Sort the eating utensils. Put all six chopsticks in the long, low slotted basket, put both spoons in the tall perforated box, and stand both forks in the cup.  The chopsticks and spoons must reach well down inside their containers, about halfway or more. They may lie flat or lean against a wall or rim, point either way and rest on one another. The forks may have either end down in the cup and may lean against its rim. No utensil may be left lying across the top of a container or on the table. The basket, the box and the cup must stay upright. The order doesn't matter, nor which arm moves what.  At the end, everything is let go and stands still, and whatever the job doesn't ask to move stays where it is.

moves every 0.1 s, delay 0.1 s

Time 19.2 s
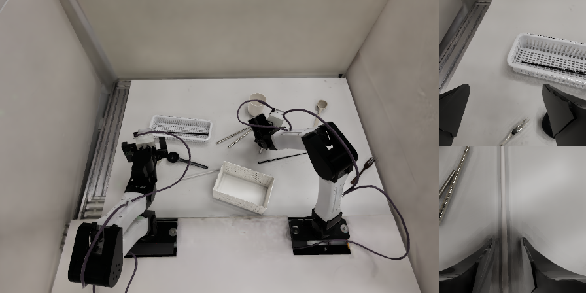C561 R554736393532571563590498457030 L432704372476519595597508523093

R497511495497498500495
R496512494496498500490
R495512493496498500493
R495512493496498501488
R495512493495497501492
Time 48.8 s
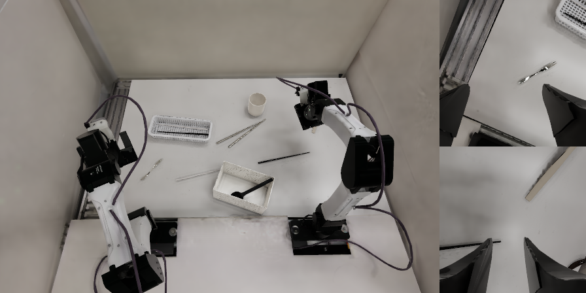C561 R596714397515586548597477511036 L413687347469568566591501542093

R550496574533544523500
R541494566530535518500
R536495558527527513500
R525495543521518508500
R518495532516511505500
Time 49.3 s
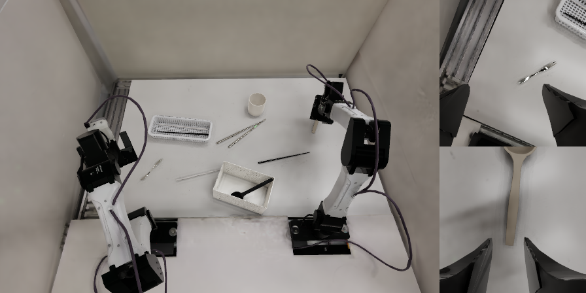C561 R609724411522581555595495469036 L413687347469568566591501542093

R512487526513506502500
R511482522512504501500
R510481520511503500500
R510480519511503500500
R510481518510503500500
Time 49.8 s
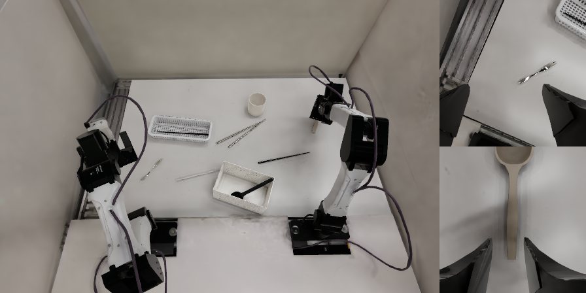C561 R610727414523579556593498464036 L413687347469568566591501542093

R510481518510503500500
R509482516509502500500
R506485514508501500500
R502490509505500500500
R499495504
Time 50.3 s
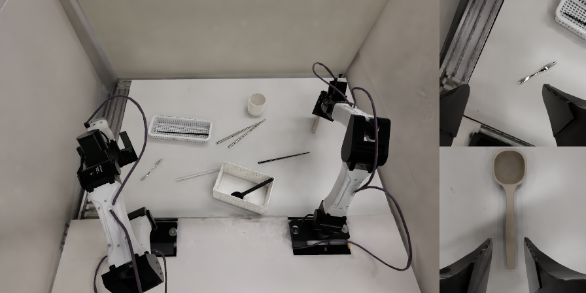C561 R613723418525575562592501461036 L413687347469568566591501542093

R498498501
R498499500
R498500499
R498500499
R498500499
R498500499
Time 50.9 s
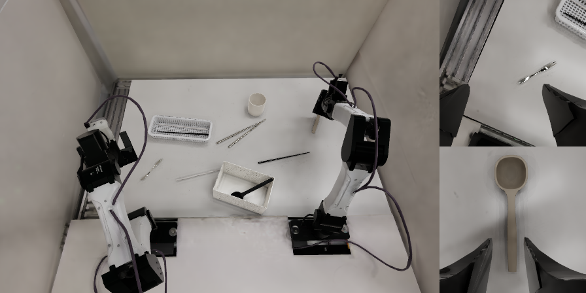C561 R613722419525574563592502461036 L413687347469568566591501542093

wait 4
R500503501501500500500
R500506503503500500500
R499517501
R499530498
R498539492498501501500
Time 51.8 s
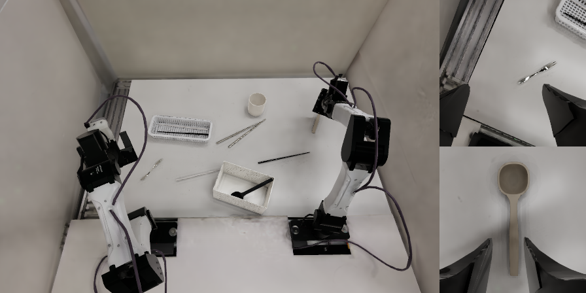C561 R613722420525571566592503462036 L413687347469568566591501542093

R498543491496501502500
R498536493497501501500
R499530494
R499525495498500501500
R499523495
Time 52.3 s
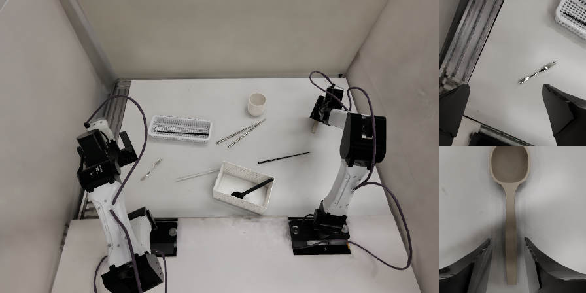C561 R613732419525572565592503461036 L413687347469568566591501542093

R498524494
R499526492497500501500
R499526492496500501500
R499524492496500501500
R499521492497500501500
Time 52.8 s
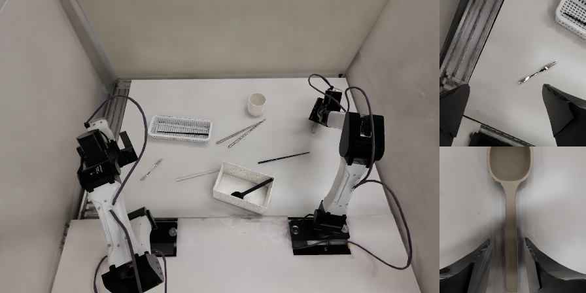C561 R613735419524572565592503462036 L413687347469568566591501542093

R499518493
R499517493497501500493
R499517492497501500493
R499517491496501500488
R499517491497501500492
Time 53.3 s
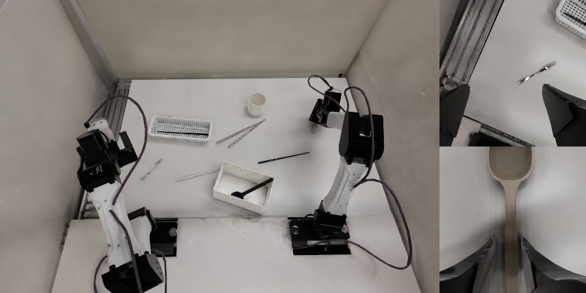C561 R612736419524572565592504462028 L413687347469568566591501542093

R499517491496501500487
R500516492497501500492
R500514493496501501479
R500513492496500501483
R498513491495500501486
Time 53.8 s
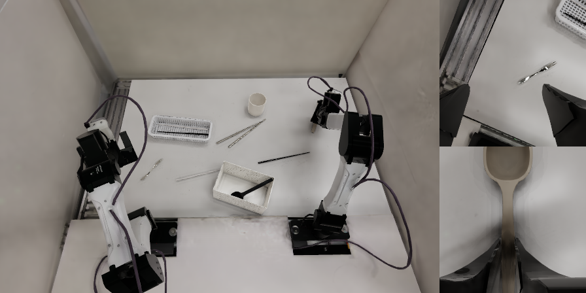C561 R613736419525571566592504461014 L413687347469568566591501542093

R498513491495500501486
R498513491495500501486
R498507488494500501490
R497501486492500502490
R497489485492500502490
R497476483491500502490
R497465486493500501490
R498455492496500501490
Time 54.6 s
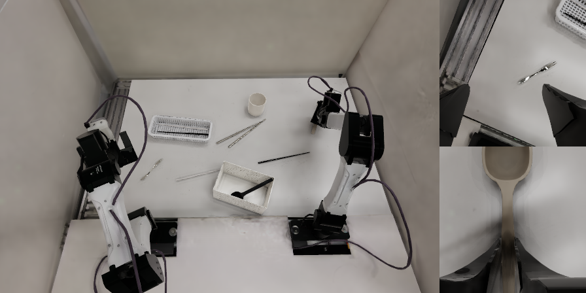C561 R612736417524575562592503461014 L413687347469568566591501542093

R500449502502500500490
R502446510506500499490
R502449514509499498490
R502454515509499498490
R502458514509499498490
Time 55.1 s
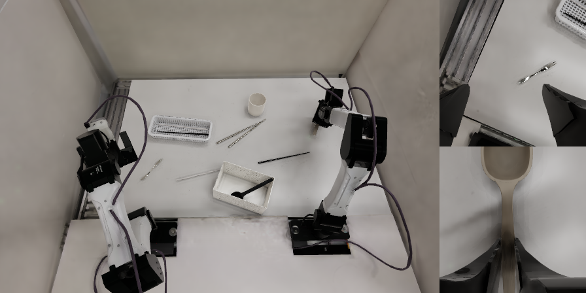C561 R612732413523580556592501460014 L413687347469568566591501542093

R502459515510499498490
R503458516510499498490
R503458516511499498490
R502461515510499498490
R502472511508499499490
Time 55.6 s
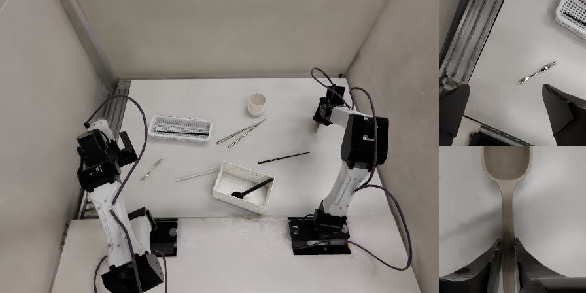C561 R612727415524578559592502461014 L413687347469568566591501542093

R501488505503500499490
hold
R500507499
R500507499
R500506499
R500506499
R500506499
R500506499
R500506499
R500506499
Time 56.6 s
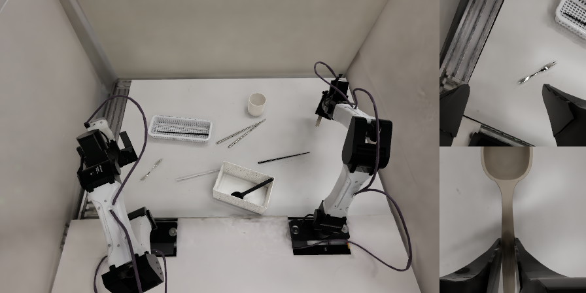C561 R612721417524574563592503461014 L413687347469568566591501542093

R501503499
hold
hold
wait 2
R496496495499499502490
R492493490497498504490
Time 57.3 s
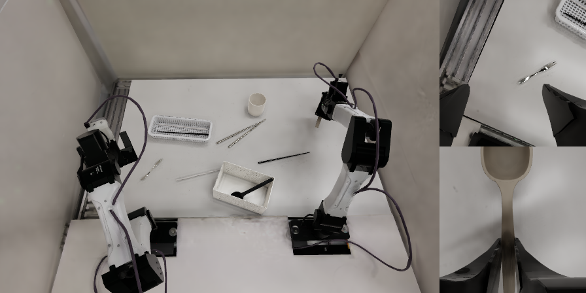C561 R612722417524575562592503461014 L413687347469568566591501542093

R479486480495496509490
R466476471494494513490
R451464459493493517490
R439457449492492521490
R429461440489492522490
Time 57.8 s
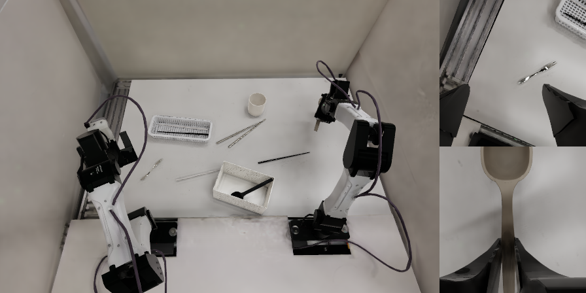C561 R606718409516581556593507463014 L413687347469568566591501542093

R424470432485492524490
R425479426480493523490
R427484423477494522490
R428484423476495520490
R429480424475497518490
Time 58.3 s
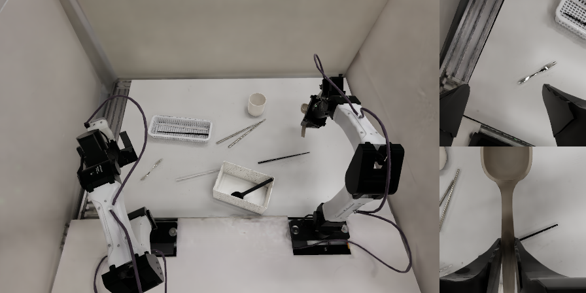C561 R581704389493589545593523471014 L413687347469568566591501542093

R430474426476498516490
R432469429476499515490
R434468430475500513490
R435469429474501511490
R436470428472502508490
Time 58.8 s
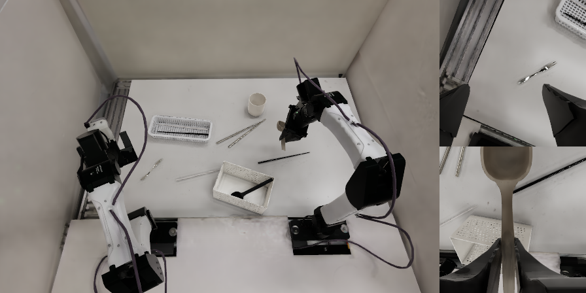C561 R555694367477595521591528471014 L413687347469568566591501542093

R437471427471502506490
R438474429470503503490
R438479431468503501490
R440488436470503498490
R443493440472502497490
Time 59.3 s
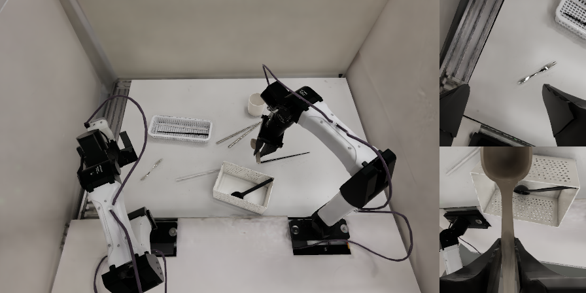C561 R529683345472596496592526470014 L413687347469568566591501542093

R452508454479501497490
R460520466484499498490
R476538481489500498490
R485551491492501499490
R494562493492502497490
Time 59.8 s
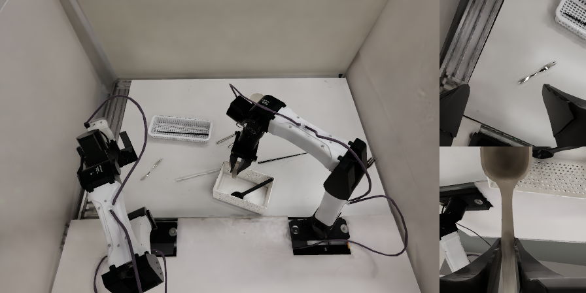C561 R512688332476595479594517470014 L413687347469568566591501542093

R497565493492502497490
R498557493492501497490
R500549492493501496490
R501534491493501497490
R503525489493501497490
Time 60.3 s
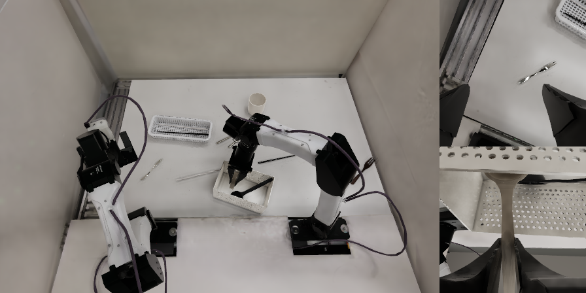C561 R512711332482595473594509468014 L413687347469568566591501542093

R504516488494501497519
R504511488494501498519
R505508487494501498517
R505507487494501498500
R506507486494501497500
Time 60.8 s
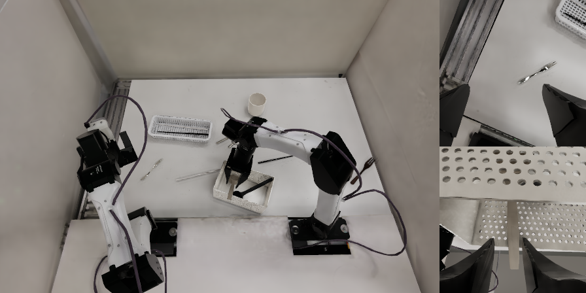C561 R512713332482595473594509468031 L413687347469568566591501542093

R505506487494501497500
R504504488494501498500
R502501491496500499500
R502501494497500499500
R501500497
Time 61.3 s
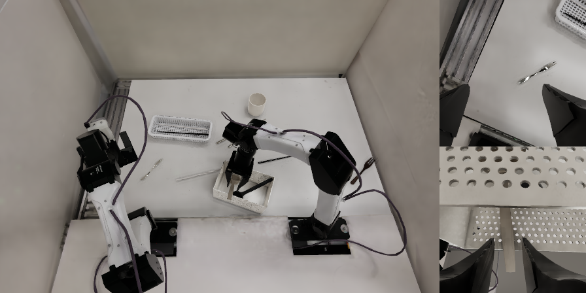C561 R513715329483594470594507467031 L413687347469568566591501542093

R501500498
hold
hold
hold
hold
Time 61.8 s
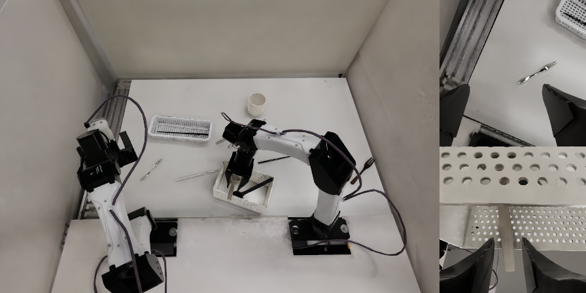C561 R513715329483594469594506467031 L413687347469568566591501542093

hold
hold
hold
hold
R503493498499500499500 L507504500498506501460
R506486496498500497500 L514508500496512502460
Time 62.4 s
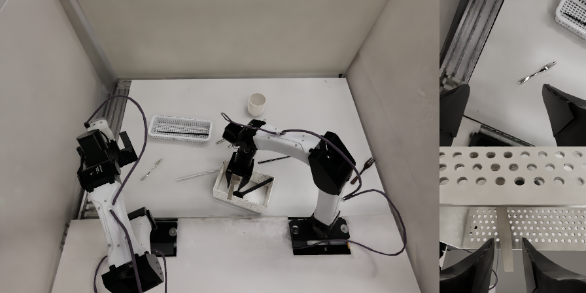C561 R513715328484593468594505467031 L413687347469568566591501542087

R507473498500499499500 L530515501492523503460
R505461504504498503500 L543524502489533503477
R518457513513497509513 L561534503486545504482
R534455519521497514513 L570540503485553504493
R560458521530497514510 L579543504485560505500
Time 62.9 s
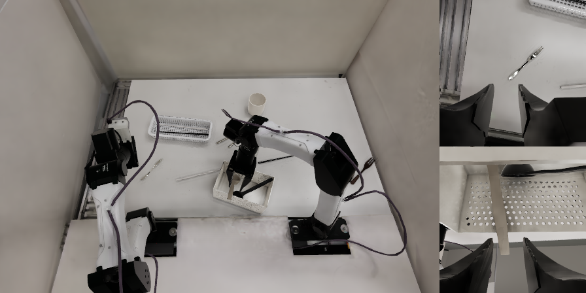C561 R516707327484594469595506468039 L426692350488572568599507510032

R578466524535498512500 L582545505486562505500
R586476525538497507500 L584544505489564505500
R586482527540496503500 L584541506492564503500
R585486528541496497500 L579538504493560502500
R586488528542496492500 L574536502494556501500
